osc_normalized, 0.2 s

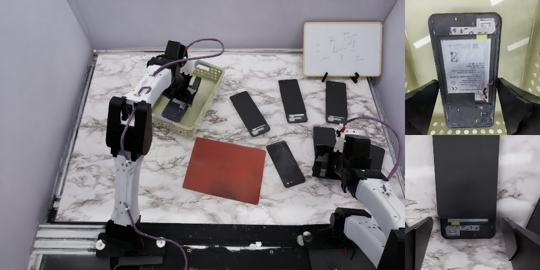R 212 -331 25, 61 -9 -78, -14 -99 1, 92. L 493 156 58, 38 -20 -90, -44 -90 1, 76. Camera -155 76 940, 49 0 -87, -3 -100 -2

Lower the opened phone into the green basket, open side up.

[0.000, 0.000, 0.000, 0.000, 0.000, 0.000, -0.99, 0.005, -0.001, -0.055, 0.000, 0.000, 0.000, -0.32]
